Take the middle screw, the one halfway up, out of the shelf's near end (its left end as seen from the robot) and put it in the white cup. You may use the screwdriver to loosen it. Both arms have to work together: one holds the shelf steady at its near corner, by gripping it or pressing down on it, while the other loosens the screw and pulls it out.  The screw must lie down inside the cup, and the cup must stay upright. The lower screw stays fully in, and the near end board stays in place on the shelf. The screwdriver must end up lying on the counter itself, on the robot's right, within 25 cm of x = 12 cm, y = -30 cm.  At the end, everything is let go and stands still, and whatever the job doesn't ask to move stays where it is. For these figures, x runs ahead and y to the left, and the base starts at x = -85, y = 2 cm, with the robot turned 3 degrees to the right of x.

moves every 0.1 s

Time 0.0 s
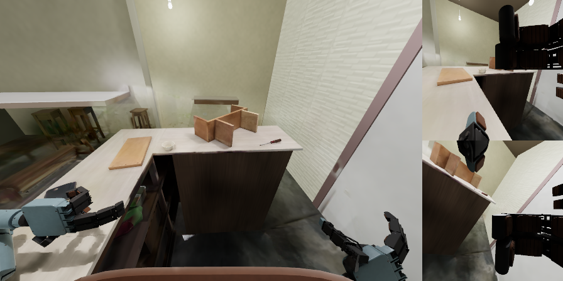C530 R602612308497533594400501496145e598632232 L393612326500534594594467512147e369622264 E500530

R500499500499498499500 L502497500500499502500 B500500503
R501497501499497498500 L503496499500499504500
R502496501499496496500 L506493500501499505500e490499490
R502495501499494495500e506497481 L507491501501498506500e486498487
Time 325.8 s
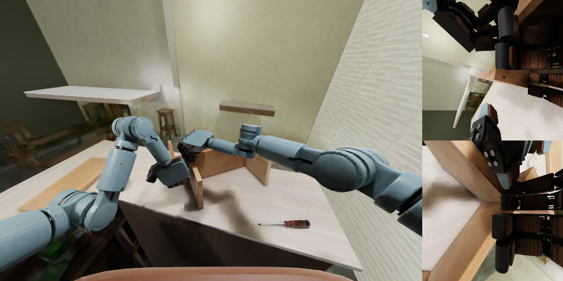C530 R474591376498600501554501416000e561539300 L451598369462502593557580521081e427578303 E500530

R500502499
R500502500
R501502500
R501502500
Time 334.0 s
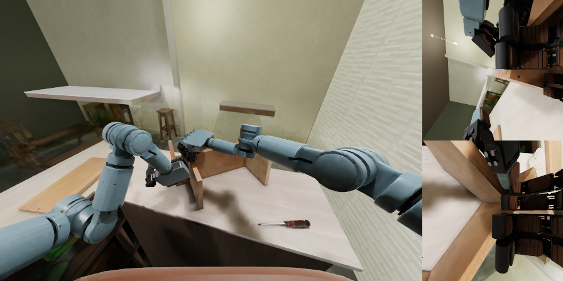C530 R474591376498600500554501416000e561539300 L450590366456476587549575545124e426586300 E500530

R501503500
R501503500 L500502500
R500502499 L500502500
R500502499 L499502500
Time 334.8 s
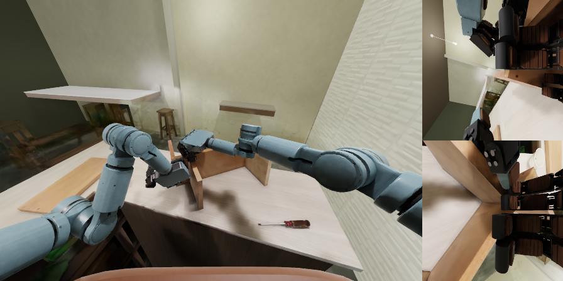C530 R474591376498600501554501416000e561539300 L450591366457476587549575545123e426586300 E500530

R500502499
R500503500
R501503500
R501502499
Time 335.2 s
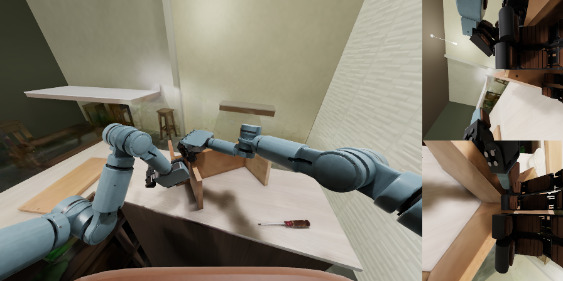C530 R474591376498600500554501416000e561539300 L449591366457476587549575545123e426586300 E500530

R501502499
R501502499
R500502499
R500502500
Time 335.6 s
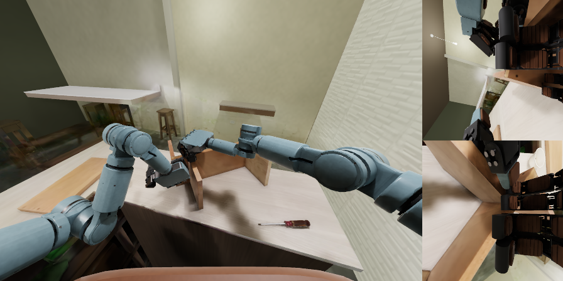C530 R474591376498600500554501416000e561539300 L449591366457476587549575545123e426586300 E500530

R500503500
R501502499
R501502499
R500502499
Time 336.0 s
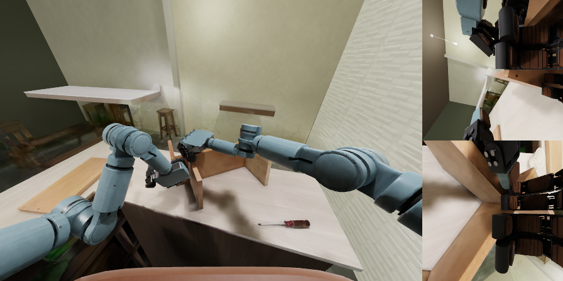C530 R474591376498600501554501416000e561539300 L449591366457476587549575545123e426586300 E500530

R500502499
R501503500
R501502500 L501500500
R501502499 L501500499
R501503499
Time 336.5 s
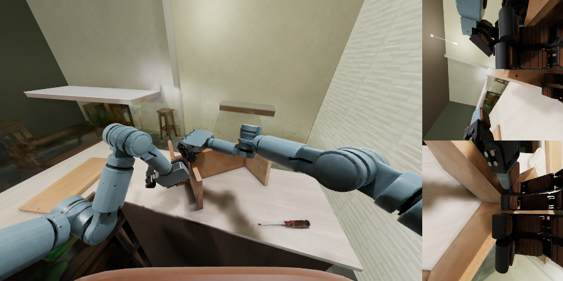C530 R474591376498600501554501416000e561539300 L449591366457476587549575545123e426586300 E500530

R500502500 L500499499499499500500
L500499499499497500500
R501502499 L500498499499497500500
R501502500 L500498499499497500500
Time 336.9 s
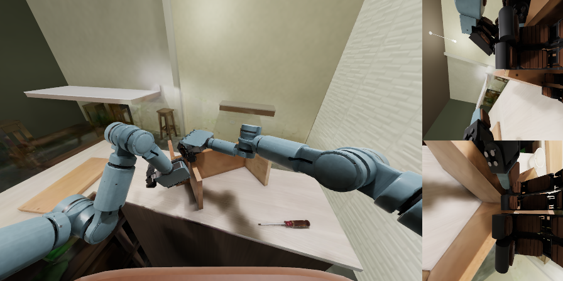C530 R474591376498600500554501416000e561539300 L449591366453477585547575546123e427585300 E500530

R500502499
R500503499 L500500501
R501502500 L500500502
R501502500
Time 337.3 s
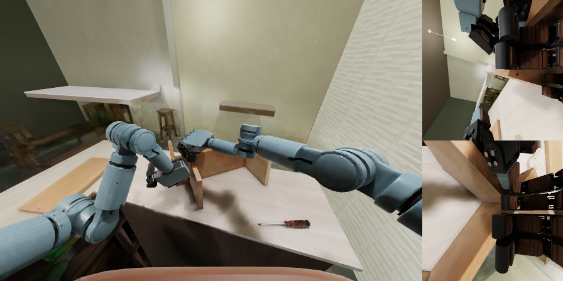C530 R474591376498600500554501416000e561539300 L449591366452478585546576546123e427585300 E500530

R500503499
R500502499
R501502500
R501502500
R501502500
R501503500
R501502499
R500502499
